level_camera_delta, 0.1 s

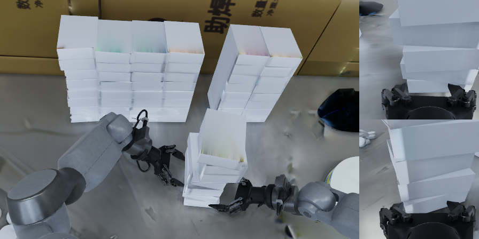R 260 992 471, -78 57 27, 33 1 94, 89. L 168 980 527, 81 58 -5, -7 1 -100, 89. Camera 1010, 12 79 60, 99 -15 0

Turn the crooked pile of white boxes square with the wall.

R511495523502499499500 L512497503500498498500
